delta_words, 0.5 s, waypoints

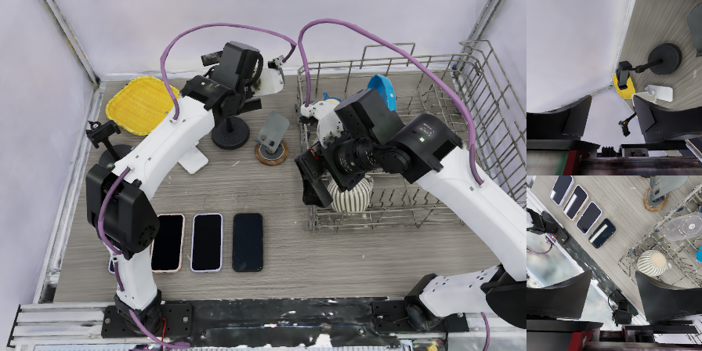R 92 669 363, -54 79 29, 66 19 72, 86. L -124 674 640, -6 57 82, 19 81 -55, 86. Camera 945, -3 87 50, 100 3 0

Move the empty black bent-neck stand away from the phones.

R up 1 tipaway 0 open 1 L right 6 up 6 near 6 tipnear 1 open 1
